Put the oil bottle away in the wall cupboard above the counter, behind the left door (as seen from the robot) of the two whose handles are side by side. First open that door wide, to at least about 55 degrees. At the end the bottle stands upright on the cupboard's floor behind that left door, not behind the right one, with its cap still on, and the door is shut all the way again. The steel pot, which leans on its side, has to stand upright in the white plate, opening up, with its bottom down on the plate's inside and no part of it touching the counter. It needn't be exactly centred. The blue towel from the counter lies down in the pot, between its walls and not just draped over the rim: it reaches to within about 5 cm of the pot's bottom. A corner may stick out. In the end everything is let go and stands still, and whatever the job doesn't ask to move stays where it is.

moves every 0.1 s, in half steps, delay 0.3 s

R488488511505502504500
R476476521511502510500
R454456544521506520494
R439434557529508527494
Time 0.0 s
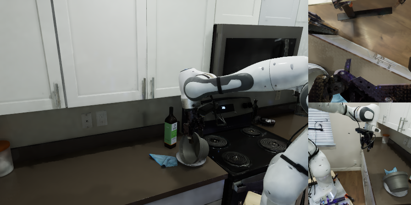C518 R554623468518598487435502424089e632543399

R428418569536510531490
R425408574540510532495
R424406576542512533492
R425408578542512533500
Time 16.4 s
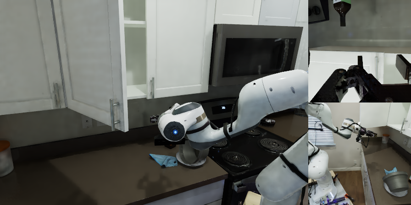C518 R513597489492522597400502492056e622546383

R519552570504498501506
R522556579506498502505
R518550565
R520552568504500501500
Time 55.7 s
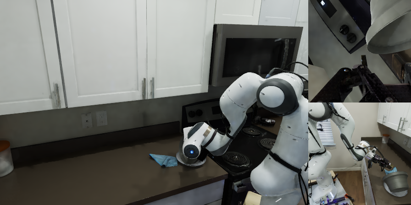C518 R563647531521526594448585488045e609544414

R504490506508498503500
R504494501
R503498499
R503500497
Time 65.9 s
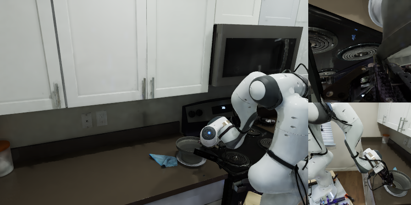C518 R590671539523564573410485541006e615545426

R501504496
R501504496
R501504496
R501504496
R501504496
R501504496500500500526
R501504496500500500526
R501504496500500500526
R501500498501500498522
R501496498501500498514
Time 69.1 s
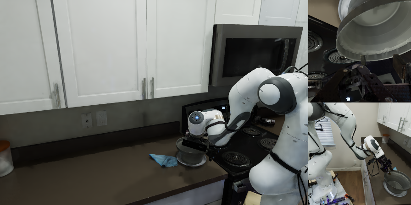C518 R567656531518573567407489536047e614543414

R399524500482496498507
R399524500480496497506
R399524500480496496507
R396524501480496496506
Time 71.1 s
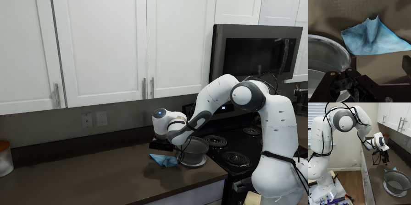C518 R519671527511589545403500524073e598555441

R494526519
R492522516
R490518516
R491516514
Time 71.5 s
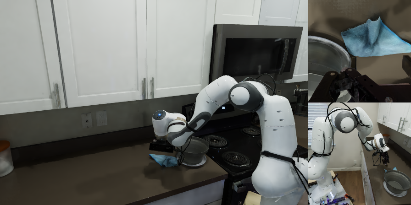C518 R519674528512589545403501524073e597556443

R491514514
R493514515
R494514513
R495512509
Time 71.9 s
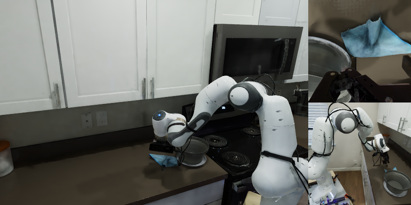C518 R519675528512588545403501524073e596556444

R496506505
hold
hold
R503496499
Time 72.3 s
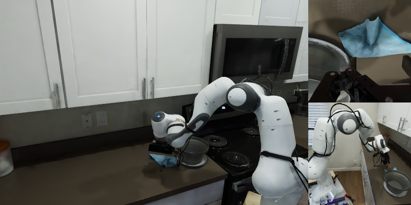C518 R519677530512588546403500526073e595558445

R503496499
R503498497
R503498497
R503498497
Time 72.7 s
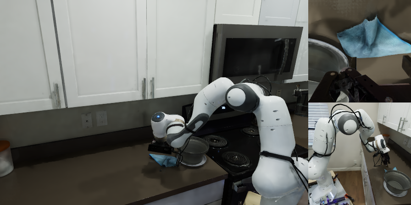C518 R518677530512588546404500526073e595558446

R503498497
R505498497
R505498497
R506516513
R508536526
R509560541498502499500
R504582550
R494588555497502503500
R489596553
R484598547
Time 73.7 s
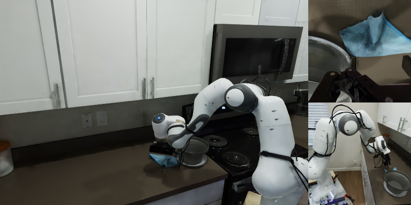C518 R521680533514587546404501527073e595560448

R484590537
R482582528
R481556519499500504460
R480534515501500504460
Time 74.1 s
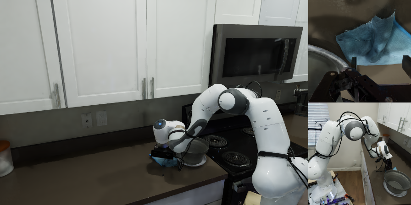C518 R523692539515588546404502528073e592566455

R481516513501500504460
R484508509501500504460
R489508507499500504460
R492512506499500504460
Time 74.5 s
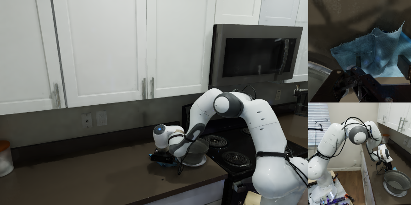C518 R522700541515588545404502528057e590571459

R494516500497500503466
R497522495497500503470
R497520495497500501470
R497520495497500501470
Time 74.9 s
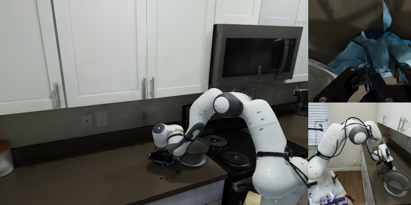C518 R521698543514587546404500528031e590571459

R498520493
R498520493
R498520493
R498520493
R496500494
R492480493
R487444494
R484406492498498499490
R485366493503494499490
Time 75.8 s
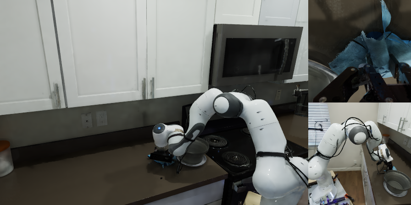C518 R521698543513587547404500528030e590571459

R496338494508490494490e527424427
R507326492513486492490e533418414
R515326486516484489490
R524338479517484487490
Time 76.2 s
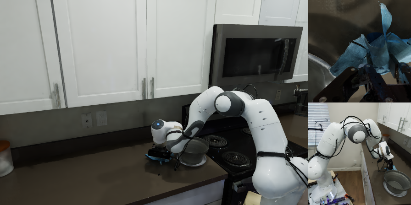C518 R516690544510587547403497526030e590569457

R530350474517486487490
R532378473513488487490
R532400475510492489490
R532436475506494489490
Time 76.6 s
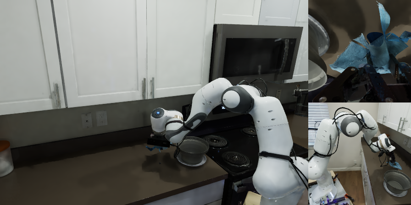C518 R513667546506583556402496518030e594560448

R531460477501498490490
R528476478499500489490
R526482479499500491490
R525482481499500491490
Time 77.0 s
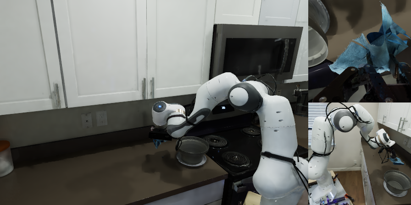C518 R513655545505579561401496513030e596555442

R523480482499500491490
R520480484500500494490
R513484485
R509490491
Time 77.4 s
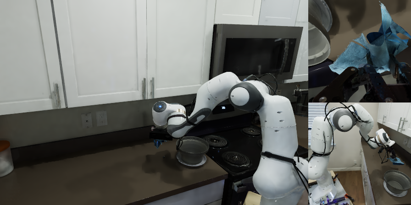C518 R515654544506579561401498512030e597554440

R506498496
R504504501
R501506504
R498506506
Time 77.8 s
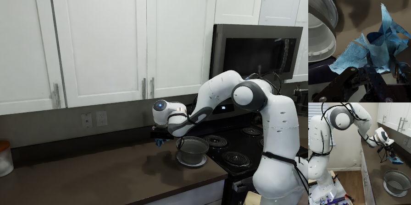C518 R517652542508578561401500512030e598553438

R494504504
R492502504
R491502503
R492502504
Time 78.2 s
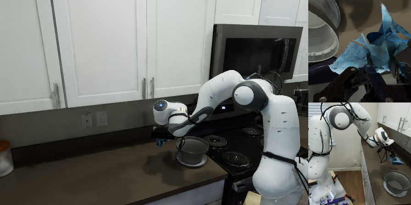C518 R518652542509579561401501513030e599553437

R492502504
R494502504
R494502504
R516498508
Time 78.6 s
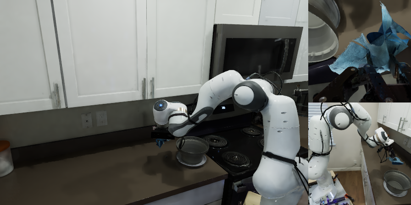C518 R518652542508579561401501513030e599553438

R539490509497500501490
R566484511
R589478506495500503490
R599474499
R608474492
R610478486
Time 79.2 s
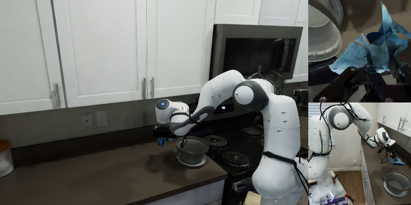C518 R522652545508580560401500513030e600552437

R613484485498498499490
R587488480
R586490482
R587494485
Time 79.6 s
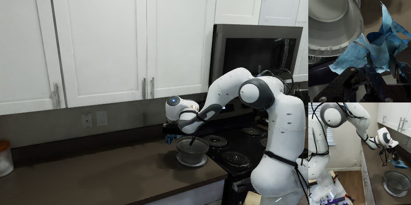C518 R536650547508581559401500513030e605549433

R599498487
R582498487
R583510486
R581522485
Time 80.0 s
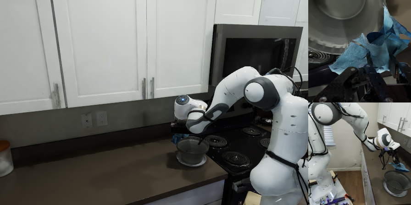C518 R547649548508581558401501513030e609547429

R581528485
R566548486500498500490
R547566486498498499490
R526564485
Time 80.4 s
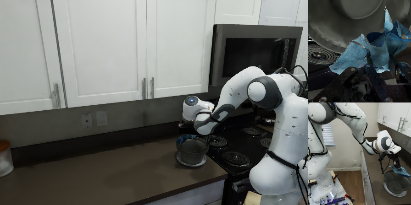C518 R559652549508582557401500513030e612546427

R510578489497500503490
R503586492
R501576496
R501574498497502503490
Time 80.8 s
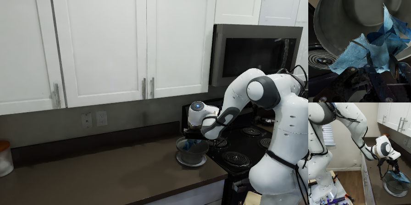C518 R566660547508582556401502512030e613547430

R497564501
R494554506
R492546510501500504490
R492534510
